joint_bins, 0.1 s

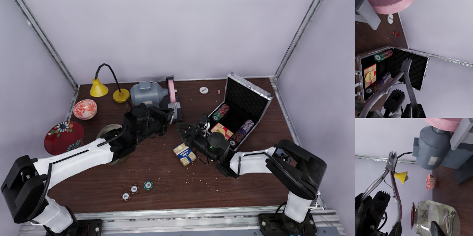R joints 51 108 47 60 4 83, 336 -6 185, 69 73 -2, 8 -10 -99, 35. L joints -48 96 69 10 -7 -100, 362 23 256, 72 -63 -30, 31 -9 95, 8. Camera -90 -2 882, 56 0 -83, -3 -100 -2

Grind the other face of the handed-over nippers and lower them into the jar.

116 111 126 96 116 107 97 126 128 130 121 124 134 0
